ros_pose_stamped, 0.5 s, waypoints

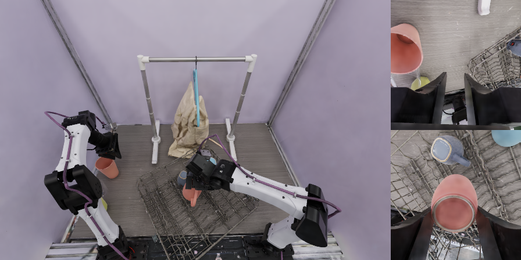R 211 -5 174, 46 27 -85, 5 -96 -28, 66. L 356 373 200, 25 -27 -93, 1 -96 28, 31. Camera -90 10 851, 68 -3 -73, -4 -100 0
right_pose: {position: {x: 0.2105, y: -0.0047, z: 0.1739}, orientation: {x: -0.961, y: 0.012, z: -0.239, w: 0.141}}
right_gripper: {position: 0.0662}
left_pose: {position: {x: 0.3562, y: 0.3728, z: 0.2004}, orientation: {x: 0.982, y: 0.023, z: 0.122, w: 0.142}}
left_gripper: {position: 0.0312}

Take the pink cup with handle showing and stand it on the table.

right_pose: {position: {x: 0.2216, y: 0.0027, z: 0.2111}, orientation: {x: -0.916, y: 0.050, z: -0.239, w: 0.319}}
right_gripper: {position: 0.0257}
left_pose: {position: {x: 0.3258, y: 0.2860, z: 0.2324}, orientation: {x: 0.945, y: 0.043, z: 0.112, w: 0.305}}
left_gripper: {position: 0.0318}
